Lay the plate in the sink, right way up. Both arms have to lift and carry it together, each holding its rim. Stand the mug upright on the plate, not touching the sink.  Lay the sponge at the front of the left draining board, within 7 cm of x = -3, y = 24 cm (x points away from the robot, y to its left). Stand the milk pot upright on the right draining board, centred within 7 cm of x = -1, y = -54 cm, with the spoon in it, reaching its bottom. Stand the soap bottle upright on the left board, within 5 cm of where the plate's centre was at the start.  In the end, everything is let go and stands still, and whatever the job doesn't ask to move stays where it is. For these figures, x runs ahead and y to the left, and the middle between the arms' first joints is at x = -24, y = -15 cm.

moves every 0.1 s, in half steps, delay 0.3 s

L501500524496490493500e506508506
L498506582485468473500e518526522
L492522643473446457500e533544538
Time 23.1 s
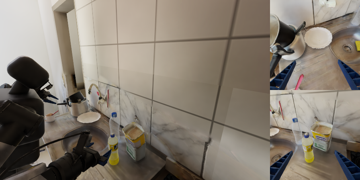C517 R462615380538526589592503460101e373612314 L322616526575559529536501407101e249608456

L490546664464438451500e544550546
L495558643466446458500e544546544
L499550589475466474500e533530529
L502524534492488491500e514514512
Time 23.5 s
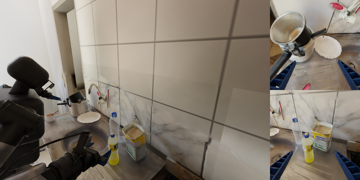C517 R462615380538526589592503460101e373612314 L320620551576545547562472427101e254613461

L500506508
hold
hold
hold
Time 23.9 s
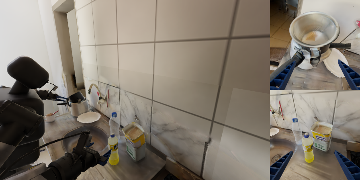C517 R462615380538526589592503460101e373612314 L320626562574541553567457440101e258617466

hold
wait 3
L508506506500498500460
L517510515500498500460
L522510518500500497460
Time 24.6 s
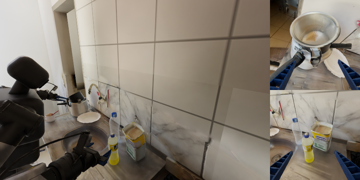C517 R462615380538526589592503460101e373612314 L320626562574541553568457440101e259618466

L519508517500500500479
L521508516500500500492
L522508518
L522510518
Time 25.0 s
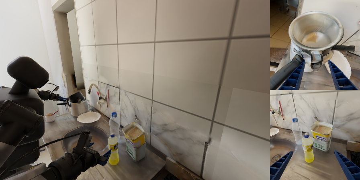C517 R462615380538526589592503460101e373612314 L323629566573541554568457441048e260619468

L512504510
L508502506
L508504509
L508504509
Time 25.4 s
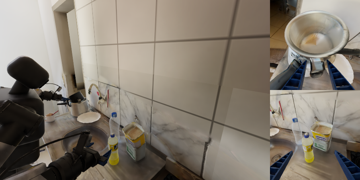C517 R462615380538526589592503460101e373612314 L327630569573541554568457441047e262619471

L506502506
L503500503501500501460
L501498501501500501460
L501498499500500500469
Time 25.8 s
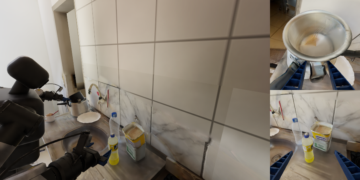C517 R462615380538526589592503460101e373612314 L328631570573541554568457441047e263619472

L500500500500500500475
L500500500500500500475
L500498500500500500475
L497486500
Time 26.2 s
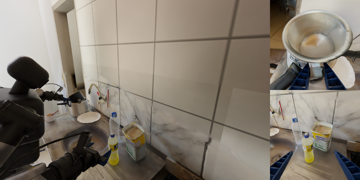C517 R462615380538526589592503460101e373612314 L329631570573541555568457441027e263619473

L493474501
L490452498
L490438496501502499490
L502430476503512500490
L511430456504520502490
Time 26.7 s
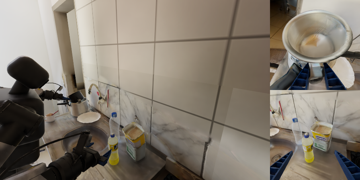C517 R462615380538526589592503460101e373612314 L327627571572542555569458441027e262617474

L521430435507528502490
L528430419507534502490
L532428412507538502490
L532428412508538503490
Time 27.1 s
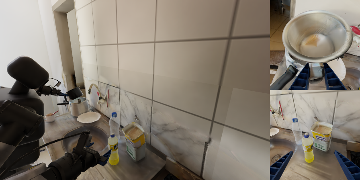C517 R462615380538526589592503460101e373612314 L329614562578542546561461431027e258612476

L532428409508538503490e470442506
L532430409508540503490e467432506
L523448428507530504490
L518460447504522502490
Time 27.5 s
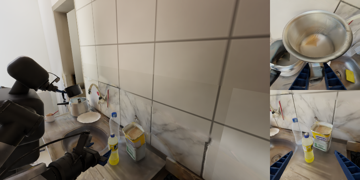C517 R462615380538526589592503460101e373612314 L335599544587542525540466415027e255605478

L511476471503512500490e490474501
L506488489e490480496
L500498494
L503494494
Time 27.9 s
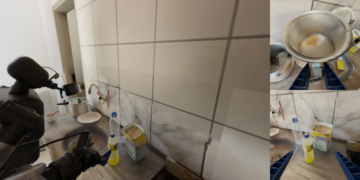C517 R462615380538526589592503460101e373612314 L339591533589543512527471408027e252597479

L502494496
L502494496
L500496497
hold
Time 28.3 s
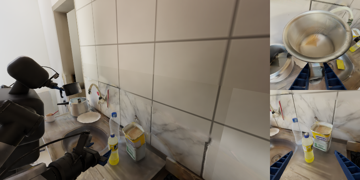C517 R462615380538526589592503460101e373612314 L339592533589544512527471408027e251595479

hold
hold
hold
L503504497497502500490e501502501
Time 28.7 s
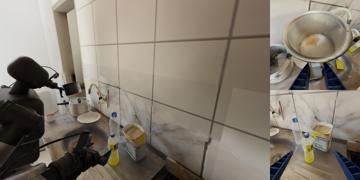C517 R462615380538526589592503460101e373612314 L339591532589543512526471408027e251596479

L510520493497504503490e504508504
L520542486497508506490e508516506
L529562478498514507490e514524506
L539578468498518510490e520532509
L551588455497522511490e525538512
L558594439498528510490e529542513
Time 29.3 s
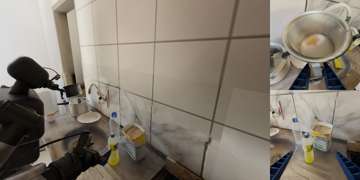C517 R462615380538526589592503460101e373612314 L343598529589545505521469407027e253599480

L564596425500532511490e535544514
L567594411501538510490e541546517
L569588398503542509490e546546517
L567582387504544507490e549544517
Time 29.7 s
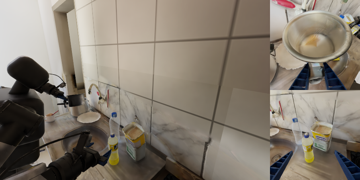C517 R462615380538526589592503460101e373612314 L355617517585552488505468405027e259606482

L564572379507548504490e552542514
L557562374507548502490e555540514
L548552374510548499490e553536513
L537544376511548497490e552530511
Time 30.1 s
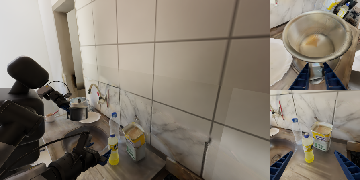C517 R462615380538526589592503460101e373612314 L368634494574556463476471407027e268615485

L527536386511546497490e551526510
L518528397510540496490e546522508
L512522411510534496490e539518507
L506518428510530496490e534512507
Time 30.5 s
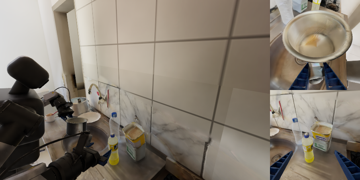C517 R462615380538526589592503460101e373612314 L376643469559558444446477419027e278622488

L504512449507522496490e527508505
L502508470506512497490e516506502
L502506490504504499490e507502502
hold
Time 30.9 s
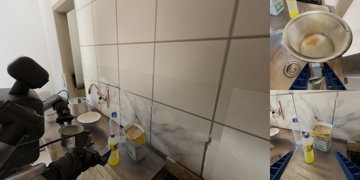C517 R462615380538526589592503460101e373612314 L378646453548559435429483432027e285624489

L500504503
L500504503
L500504503
hold
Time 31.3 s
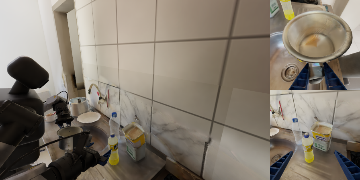C517 R462615380538526589592503460101e373612314 L378646451547559435428484433027e286625489

hold
hold
hold
L509498497e508500503
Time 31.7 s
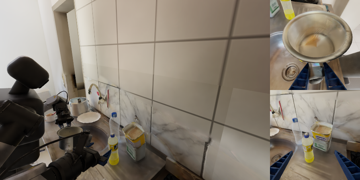C517 R462615380538526589592503460101e373612314 L378647452547560435428484433027e287625489

L529494489496500498490e524504508
L556484477492500494490e544506514
L579478461487500493490e563508517
L596474444486500491490e582506519
L605472431485502493490e597500521
L607472415487506495490e611490521
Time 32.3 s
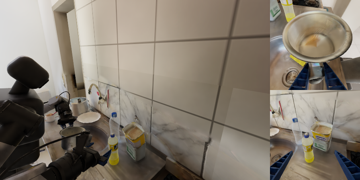C517 R462615380538526589592503460101e373612314 L388644447549555433428483433027e295625492

L604478401493508496490e623480519
L596486389496510496490e627468512
L584498385501512499490e626456505
L571512389508512500490e625446498
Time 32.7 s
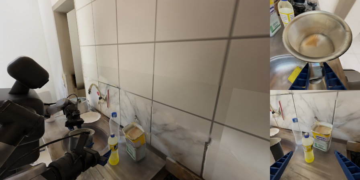C517 R462615380538526589592503460101e373612314 L411639431550547427426479436027e316623495

L559524397514512498490e616438489
L546538412518512496490e604434484
L539546430521510493490e590434478
L534546449523508492490e577436474
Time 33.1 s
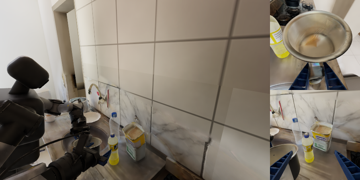C517 R462615380538526589592503460101e373612314 L426642408545549425422482441027e340614495

L529544467521506493490e563442473
L525536482520506492490e549450476
L519526491516504493490e534462481
L511514495509502495490e520478486
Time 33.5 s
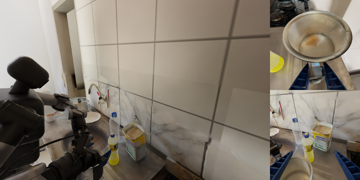C517 R462615380538526589592503460101e373612314 L433651397543558431418493443027e356602491

L506504497e509492495
L504500499
L503498497
L503496497
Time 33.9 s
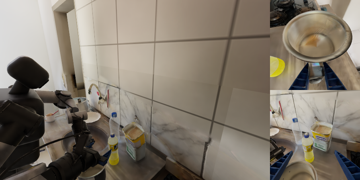C517 R462615380538526589592503460101e373612314 L435655396544561434417500444027e362596488

L503496497
L503496497
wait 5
L504510496501500501490
L510520490
L509524486503502503490
L506524486
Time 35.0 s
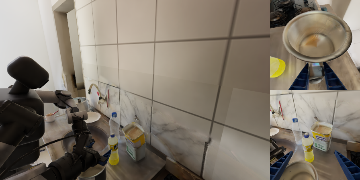C517 R462615380538526589592503460101e373612314 L437655395545561435417501444027e362596487

L503518492
L500510494501498504490
L500510494e509492492
L503512494
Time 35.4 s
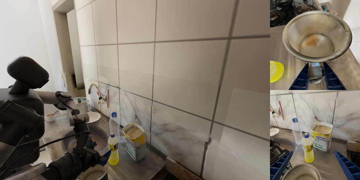C517 R462615380538526589592503460101e373612314 L439659393544562435416502445027e365597483

L503512497
L499510496
L497506497500500503527
L496504498500500503527
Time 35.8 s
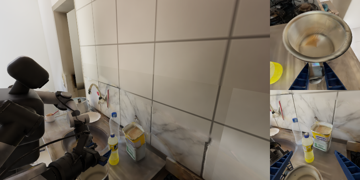C517 R462615380538526589592503460101e373612314 L440661392544563436417502445027e366597482

L496504498500500503521
L496504501
L496504501
L496504501
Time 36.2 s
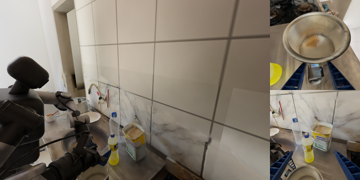C517 R462615380538526589592503460101e373612314 L440661392544563436417502445052e366597481

L499504501
L493488510
L487474518
L484454532501496501540
L479444539504494502540
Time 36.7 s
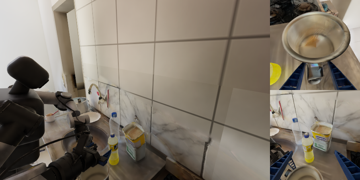C517 R462615380538526589592503460101e373612314 L439661392543564436417500445052e365596483

L484450535507488502534
L487464529508482506515
L490476521510480507505
L495482518511476509500
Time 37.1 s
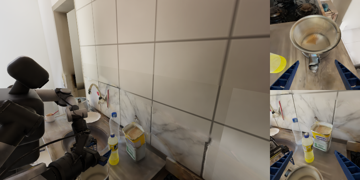C517 R462615380538526589592503460101e373612314 L434651399544567440421498439096e364590488

L497486511508480506500e510476493
L497488503506488503500
L500496503
hold
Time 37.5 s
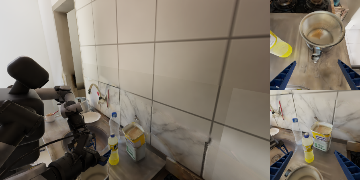C517 R462615380538526589592503460101e373612314 L432648402548573452432495426101e364585490

L503498500
L503498500
L503498500
hold
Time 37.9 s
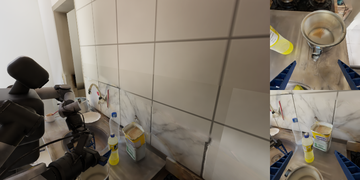C517 R462615380538526589592503460101e373612314 L432648403548575454434496425101e365583489

hold
hold
L501540565497472523500e484516518
L469632703491410572500e442550552
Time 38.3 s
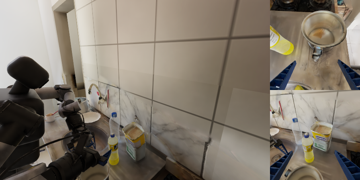C517 R462615380538526589592503460101e373612314 L432647403548575454434497425101e363585491

L469612670493426559500e451542544
L412628675490420570500e435548545
L379624654484414576500e434548541
L422578604495450544500e454530527
L480514508496492510500
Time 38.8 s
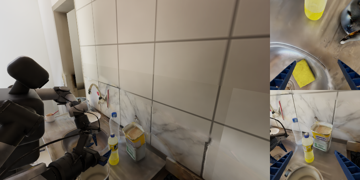C517 R462615380538526589592503460101e373612314 L424670435531591471489473404101e355591497

L499498493
L497500497
L497500497
L496500496
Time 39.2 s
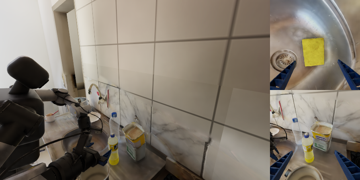C517 R462615380538526589592503460101e373612314 L414680449519595475515472405101e349596501

hold
hold
hold
hold
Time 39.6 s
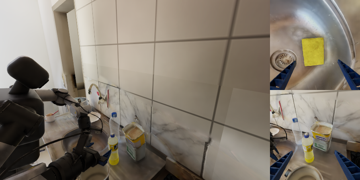C517 R462615380538526589592503460101e373612314 L414679449519595475515472405101e349596500

hold
L499512499
L497524497
L500530497
L503530500499500499500
L503530500
L500530500
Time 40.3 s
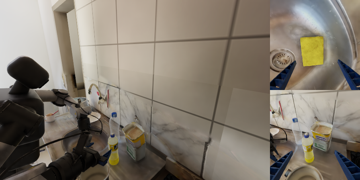C517 R462615380538526589592503460101e373612314 L413683448518595473516470406101e349598500

L501530499
L501530501
L501530501
L501530501
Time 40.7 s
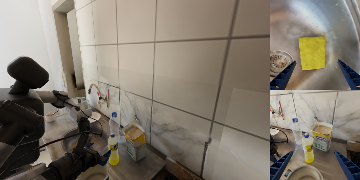C517 R462615380538526589592503460101e373612314 L413689447518594472517469406101e349601498

L501530499
L501528499500500497500
L503526500
L501524504
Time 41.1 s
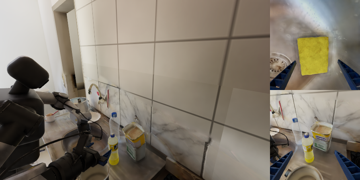C517 R462615380538526589592503460101e373612314 L413695446518594472517469406101e349604496

L501520501
L501516501
L503512503
L504510504501502499500
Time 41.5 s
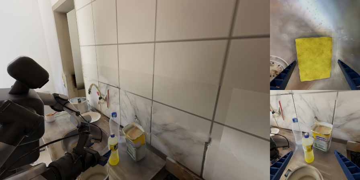C517 R462615380538526589592503460101e373612314 L412699445518594471517468407101e349607495

L504506504501502499460
L503502503500500500460
L503502500500500500460
L501500499500500500460
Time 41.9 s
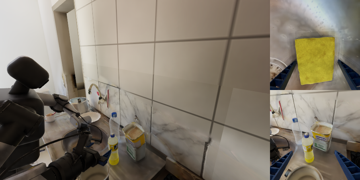C517 R462615380538526589592503460101e373612314 L412701445518594472516469406086e349608494

L500500500500500500460
L501500501500500500460
L501500501500500500460
L496482504
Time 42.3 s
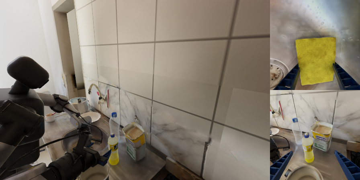C517 R462615380538526589592503460101e373612314 L412701445518594471516469406069e349608494

L490464507
L475442523500498497490
L461426534
L448428550502496496490
L439432552500494494490
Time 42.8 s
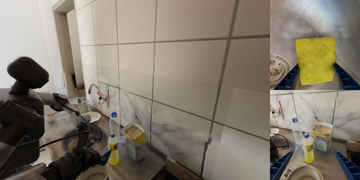C517 R462615380538526589592503460101e373612314 L409694446518594471517467407069e345604499

L432438556
L431440558500496497490
L429438553497494497490e399458536
L429438553499494496490e396454527
